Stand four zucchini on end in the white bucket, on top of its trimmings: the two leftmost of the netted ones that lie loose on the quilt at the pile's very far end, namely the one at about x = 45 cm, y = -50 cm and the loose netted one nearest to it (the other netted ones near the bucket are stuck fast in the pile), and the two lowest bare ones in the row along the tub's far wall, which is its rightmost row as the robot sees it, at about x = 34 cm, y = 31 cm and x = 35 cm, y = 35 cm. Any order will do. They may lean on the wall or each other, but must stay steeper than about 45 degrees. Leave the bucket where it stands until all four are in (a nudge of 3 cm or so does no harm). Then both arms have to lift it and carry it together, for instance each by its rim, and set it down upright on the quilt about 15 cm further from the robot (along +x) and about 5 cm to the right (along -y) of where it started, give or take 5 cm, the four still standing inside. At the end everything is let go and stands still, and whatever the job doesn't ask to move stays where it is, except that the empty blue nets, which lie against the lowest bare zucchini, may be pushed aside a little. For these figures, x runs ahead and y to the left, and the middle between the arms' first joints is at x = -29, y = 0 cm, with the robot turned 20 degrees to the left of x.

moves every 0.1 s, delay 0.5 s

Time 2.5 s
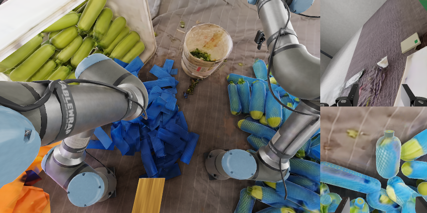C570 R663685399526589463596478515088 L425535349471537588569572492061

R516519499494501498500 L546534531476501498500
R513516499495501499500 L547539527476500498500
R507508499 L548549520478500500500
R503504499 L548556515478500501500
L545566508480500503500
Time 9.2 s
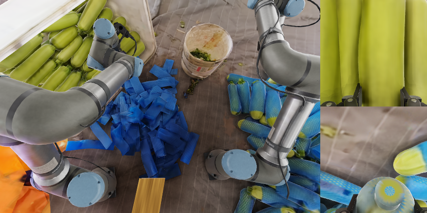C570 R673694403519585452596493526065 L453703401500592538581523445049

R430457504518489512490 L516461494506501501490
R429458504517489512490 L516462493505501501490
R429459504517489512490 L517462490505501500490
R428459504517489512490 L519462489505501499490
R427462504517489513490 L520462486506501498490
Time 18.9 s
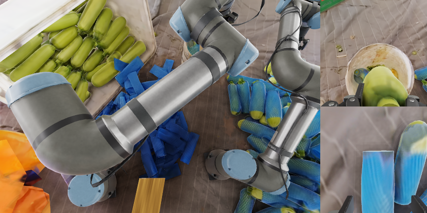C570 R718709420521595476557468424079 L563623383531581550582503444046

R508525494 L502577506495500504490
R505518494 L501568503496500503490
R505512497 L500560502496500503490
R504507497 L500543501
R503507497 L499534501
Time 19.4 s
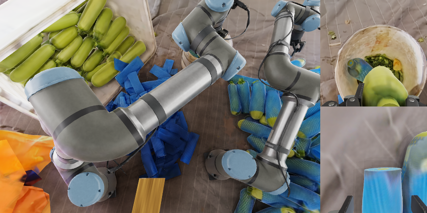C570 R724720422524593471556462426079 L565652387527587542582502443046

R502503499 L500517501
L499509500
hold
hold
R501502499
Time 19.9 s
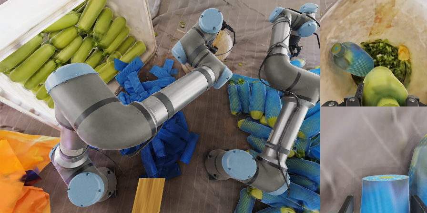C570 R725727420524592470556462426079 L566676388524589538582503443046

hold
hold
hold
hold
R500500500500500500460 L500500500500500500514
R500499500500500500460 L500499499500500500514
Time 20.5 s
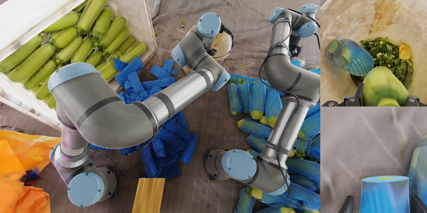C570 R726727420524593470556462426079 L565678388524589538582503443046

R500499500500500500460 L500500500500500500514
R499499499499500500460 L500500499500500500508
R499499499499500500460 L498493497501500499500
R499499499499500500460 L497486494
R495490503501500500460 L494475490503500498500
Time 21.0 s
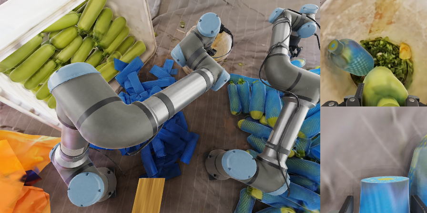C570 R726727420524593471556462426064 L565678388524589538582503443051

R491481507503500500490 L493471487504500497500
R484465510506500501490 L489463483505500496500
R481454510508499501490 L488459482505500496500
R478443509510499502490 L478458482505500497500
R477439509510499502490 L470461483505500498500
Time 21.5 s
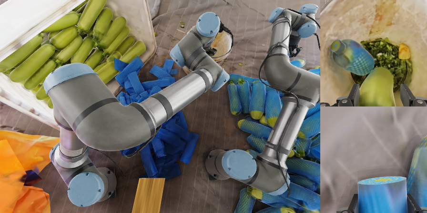C570 R726727421524592470555462426063 L564674387525589539582502443059

R475434508510499503490 L455475489503500501500
R474431507509499502490 L448487495502499503500
R472429505509499502490 L441499501500499506500
R470430504508499502490 L442501502500499506500
R465431502508499502490 L441503503499499506500
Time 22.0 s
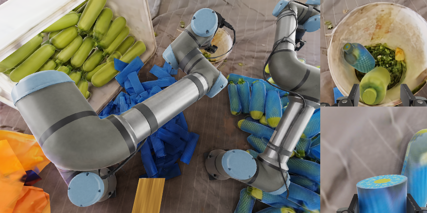C570 R718708424521596481557472423063 L556657379529584546582503443059

R462431500507499501490 L442504502499499506500
R454433499507498500490 L442506504499499506500
R451435497506497499490 L443509505499499507500
R445438496506497498490 L445516508500499507500
R444438496506497498490 L447520510499499507500
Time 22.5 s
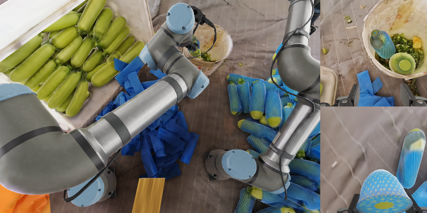C570 R705679426518598494559484421062 L532654378523585547583509444059

R442440495505497498490 L451527513500499506500
R443439495505497498490 L453530515499499506500
R441442494505497497490 L459539517499499507500
R439445493506497497490 L462541519499499507500
R433453493506497497490 L466544520499499507500
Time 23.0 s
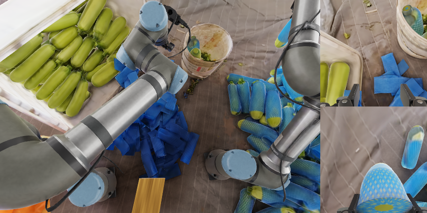C570 R684651424520598504562491422062 L507660380513588547582517445059

R430459493505497498490 L468545520499499506500
R424472492505497498490 L472542519499499505500
R422480492505497498490 L474539517499500505500
R420491492505497498490 L478532514499500504500
R420494493505497498490 L481529512499500504500
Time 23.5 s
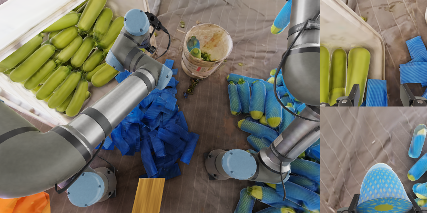C570 R657627422523596513565495424062 L488675388504589546581524446059

R421500492504498498490 L487522509500499503500
R421499493505498498490 L489518507
R431499494504498499490 L494510504
R439499495504498499490 L497506502
R457499496503499499490 L500502500
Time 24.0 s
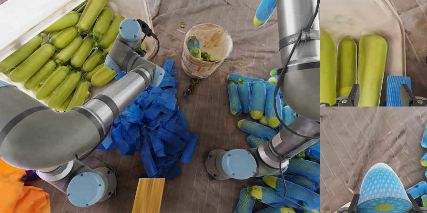C570 R623620418525595520568497427062 L477690395498589545579529447059

R466499497503499499490
R483497499
R491497500
R499497500
R500497500
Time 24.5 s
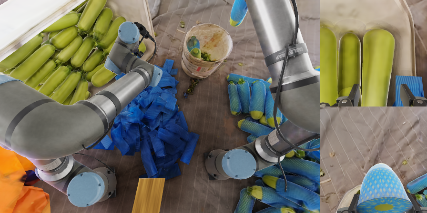C570 R593621415527593525570499429062 L474695397496589545579531447059

R500497500
R500496500
R500497500
hold
hold
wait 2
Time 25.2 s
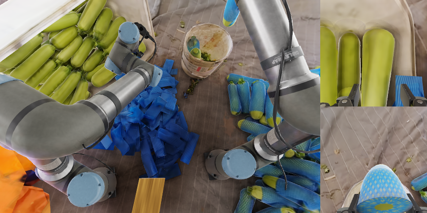C570 R589621414528592527571499429062 L474695397495589545579531447059

R498501500496499504490 L501507505499500500519
R496501500493499509490 L503513511499500499519
R495504497487498515490 L505522519498501498518
R495507496484497518490 L506526524499501497505
R495518495480496521490 L505531526498501498500
R494530495479496523490 L505533526499500498500
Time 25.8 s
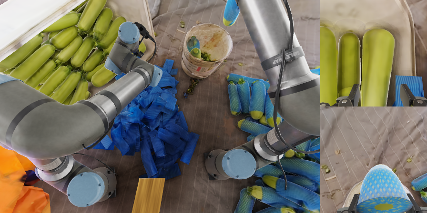C570 R589620415526593527571500429062 L474695397496589545579530447060

R497552496486498515490 L503531521
R500565499494500507490 L501528516
R502575501 L500521510
R502572502 L500516508
R503571502 L500511506
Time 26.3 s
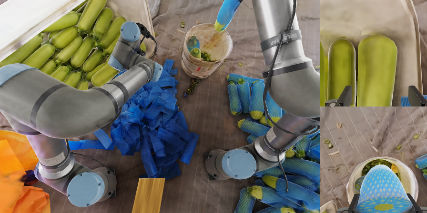C570 R586625413498600503573504432062 L477707407499591542579527445078

R503569502 L499509505
R503560502 L500505503
R502554501 L500502502
R502539501
R502532501
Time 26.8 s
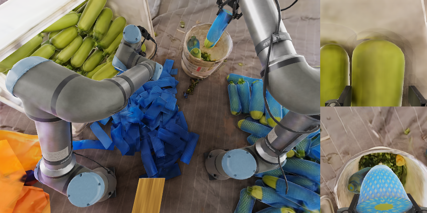C570 R586655414492600498573505432062 L477717412499591542580526445078

R501517500
R501510499
R500505498
R499505498
R499505498
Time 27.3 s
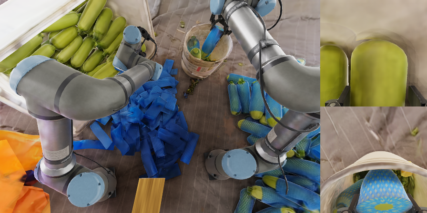C570 R587676415492600499573505432062 L477718413499591542580526445078

R499505498
R500505498
R500505498
R499501500499500500514 L500500499500500500460
R498498502500500500514 L500500499500500500460
R498499501500500500514 L500500499500500500460
R499501499499500500511 L500500498499500500460
R500495499 L500499498499500500460
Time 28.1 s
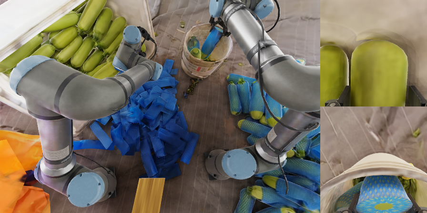C570 R588677415492600499573505432062 L477718413499591542580526446078

R501487499 L500499498499500500460
R502478498 L501496498502500498490
R503471497 L502492499504500497490
R503462498 L503487498508501494490
R503457498 L504484498509502494490
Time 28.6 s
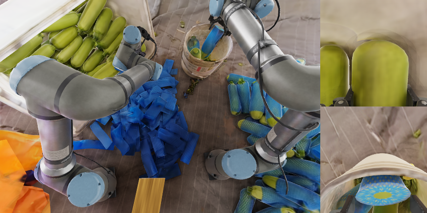C570 R587676416492600500573506432076 L477718413499591542580526446066

R497454493503493501500 L506478498512504491490
R491454487506487501500 L507475498513506490490
R484464481510479502500 L509469497517507487490
R480474480511476502500 L509467497518508486490
R479482479512473502500 L510465497519508484490
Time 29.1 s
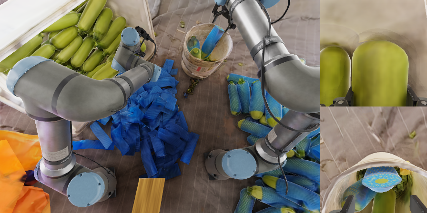C570 R588661416492600500573506432076 L478715413505587549581526447066

R478482479512473502500 L510464498519509483490
R478483479512474502500 L509454498516510485490
R478484478512474502500 L506447499512510488490
R478484478512474502500 L500433500500504498490
R478483479512473502500 L496425501493498506490
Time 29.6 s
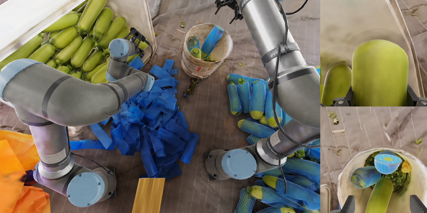C570 R582645409488599511589516458076 L481703412526569567580524444066

R478483479512473502500 L501434495482486506490
R478483479512474502500 L509451490479476500490
R478484478512474502500 L518470485477468493490
R478483478512474503500 L519476484479468491490
R478483478512473502500 L521482483480468489490
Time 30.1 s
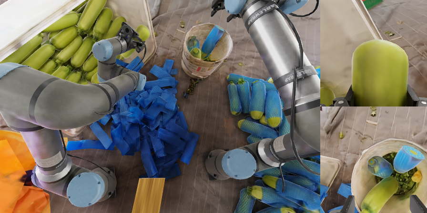C570 R573636400477594524597523501076 L483678412539559571577521440065

R478483479512473502500 L521481483480467488490
R478484479512473502500 L521482483479467488490
R478484479512474503500 L521482482479467488490
R478484478512474502500 L522483482479467489490
R478484478512474502500 L522485482479467489490
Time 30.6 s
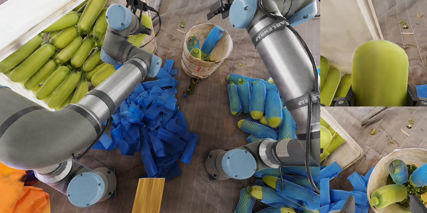C570 R564628391462588529587522545076 L489664406517579559597498475065

R480485480511476502500 L522485483479467489490
R482487482510479502500 L522485483479467488490
R486490485508483501500 L523485483479467489490
R488493487507485501500 L523484482479467489490
R491495490504488501500 L521485483479468489490
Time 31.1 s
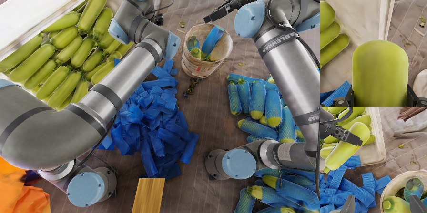C570 R554619381448580528560512579076 L499657398507593536593481530065

R491496491503490501500 L521485483480468489490
R495499494501495500500 L518487486482472490490
R497502497 L516488487484475492490
R500503499 L511491491488482494490
R499504499 L509493492491486495490
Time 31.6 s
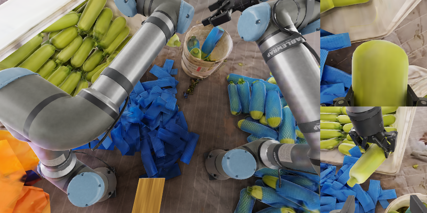C570 R548613375438575523536501593076 L509650391513599509561485578065

R499504499 L505496496496493497490
R500503499 L502498498498497499490
hold
hold
hold
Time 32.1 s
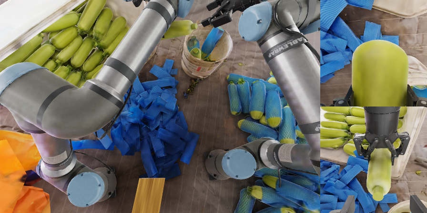C570 R547612374437575522532500595076 L515646386525596493529499596065

hold
R494507504500499500500
R489514508500498500500
R480525513500497500500
R476531514500496500500
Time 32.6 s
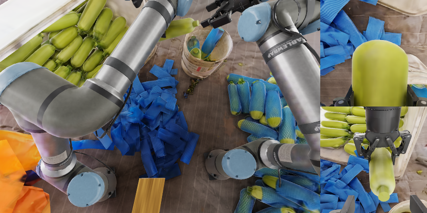C570 R547613373437575521532500595076 L516645385526596492526501597065

R473534512500497500500
R474532510
R479525507
R483519506
R491510503
R495504501
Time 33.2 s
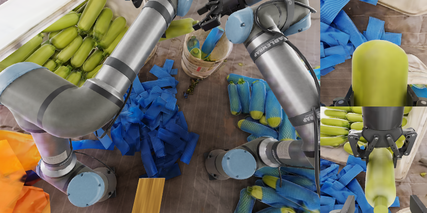C570 R539624378437575518528501596076 L516645385526596492526501597065

hold
hold
hold
R499498500500500499460
R499497501500501499460
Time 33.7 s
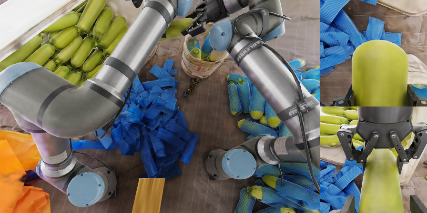C570 R533631380437575518528501596076 L516645385526596492526501597065

R499497500500501498460
R499499499500501498460
R499499499500500498460
R499499499500500500460
R500500499499500500460
hold
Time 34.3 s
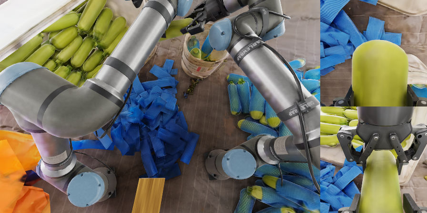C570 R532631380438576518529500596054 L516645385526596492526501597065

hold
hold
hold
R500499500 L500500500500500500518
R499498501 L500500500500500500518
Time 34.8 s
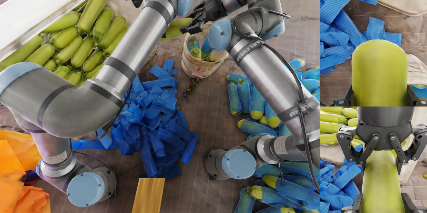C570 R532630380439577519529500596054 L516645385526596492526501597065

R499498501 L500500500500500500518
L500500500500500500511
L497489501
R500500500 L493477502
L490464505504505502500
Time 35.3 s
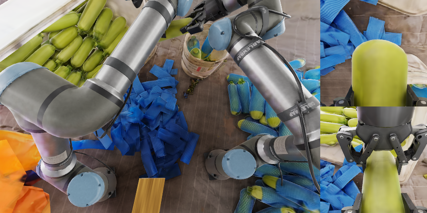C570 R532630380439577518529500596054 L516645385526596492526501597071

R500501500 L489462507507509504500
R511500503499502496490 L496477509515518508500
R523499505497504493490 L503496509521524511500
R542496509494508487490 L509511509525529513500
R551495511491510484490 L508508509526530513500
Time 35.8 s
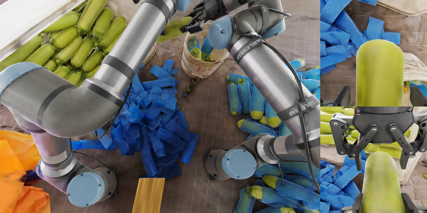C570 R532630380439577518529500596054 L514638385526596493527500596082

R564494514489512480490 L511515509525530513500
R570494515488513478490 L513520509526530513500
R574493515488513477490 L517531508525529513500
R573493515488513477490 L518535508525528513500
R564494513489512480490 L519539507522525511500
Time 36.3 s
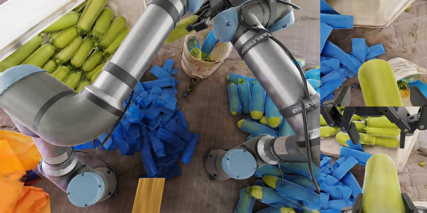C570 R544629383451586517537502593054 L515634390512598517561479576082

R556495511491511482490 L518537507519522510500
R541496508493508487490 L514529505514516507500
R532497507495505490490 L510523504510512506500
R517499504497503495490 L505514502505506503500
R508500501 L502509501502503502500
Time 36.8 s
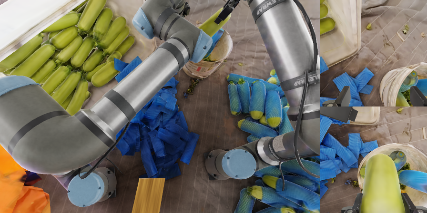C570 R575626390486599507555502583054 L522646394508586550591473531082

L500504500
L500504500
L500503500
L500503500
L499503500
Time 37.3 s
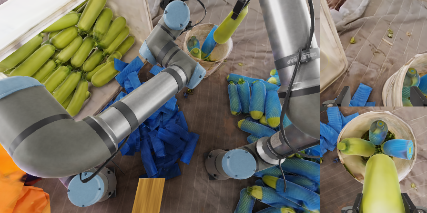C570 R587624392500600500562500578054 L527654395511579561597477512082

L499502500
hold
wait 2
R500511501500499501490
R501523501500498502490
R502541502501495503490
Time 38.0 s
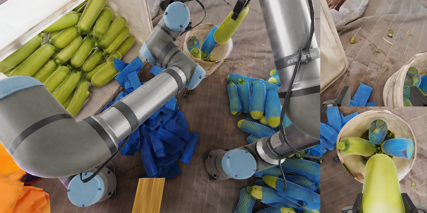C570 R587625392500600500562500578054 L526655395511579560597478511082

R504551501502494503490
R505565500502493504490
R506572500502494504490
R506576499502495503490
R505574499502497502490
R504565499
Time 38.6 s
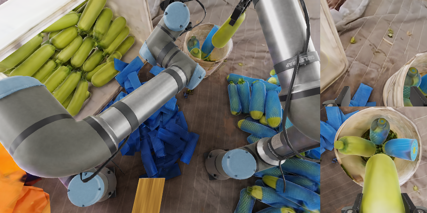C570 R588637392498600500558501581054 L526655395511579560597478511082

R503557499
R502543500
R501533500
R500516502
R500508501
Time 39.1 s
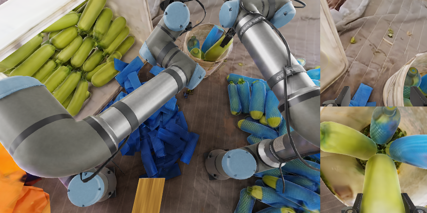C570 R591670391494600502553502585054 L526655395511579560597478511082

R499500502
R499500502
R499500502
R499500502
R499500502
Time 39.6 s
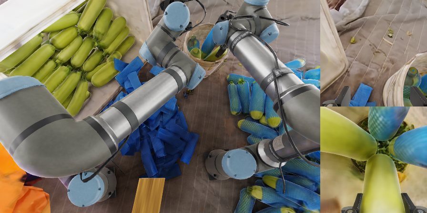C570 R592682390494600502553502585054 L526655395511579560597478511082

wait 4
R499499500500500500514 L500500499500500500464
R499499501500500500514 L500499499500500500464
R499499500500500500514 L500499499500500500466
R500500500500500500511 L499500499500500500482
R501489498 L500499500
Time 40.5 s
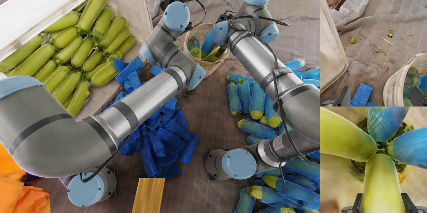C570 R592683391494600502553502585054 L526655395511579560597478511082

R502477499
R503457498
R503447499
R506437502501506502500 L506501501500501500500
R509436506502511504500 L512503502500503500500
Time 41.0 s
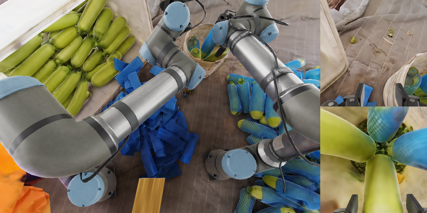C570 R591682391493600503553501585068 L526655395511579560597478511046

R515460514504524508500 L521506503500504500500
R519486520505531511500 L525509503500505500500
R522508525507537513500 L530510504500506500500
R522511525507536513500 L531510504499506500500
R519511521506532512500 L529509504499506500500
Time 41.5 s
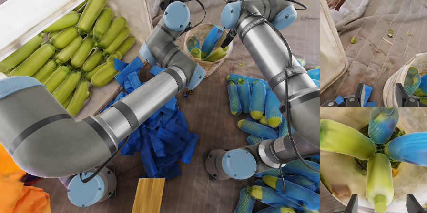C570 R593659392491600504558502582068 L528655396512579560597477510046

R517509519505528510500 L526509503500505500500
R512506514504520507500 L520508502500504501500
R510505511503516505500 L516506502500503500500
R505503505501508503500 L508504502
R503502502500504502500 L504504501
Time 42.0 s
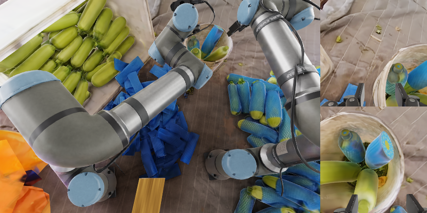C570 R601657402479596521590510543068 L540658397517579559597477502046

L501502501
L501502500
L500502500
L500502500
hold
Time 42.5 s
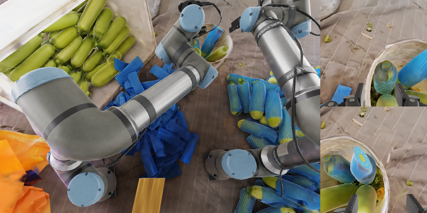C570 R605659406478593529596516524068 L546660398520579558597477498046

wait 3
R500509501500500500478 L499509501
R500518501500500500478 L497518502500499500500
R500532503501500500478 L498530504
R500538503501500500493 L498535506500498501500
R499539504 L500536507
R498535504 L500533507
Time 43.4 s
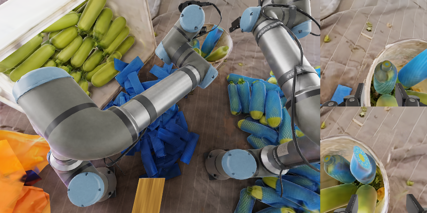C570 R605659406477593529596516523068 L546660398520579558597477498046

R497528504 L501527506
R497524503 L501522505
R498513502 L501512502
R498506501 L500505501
hold
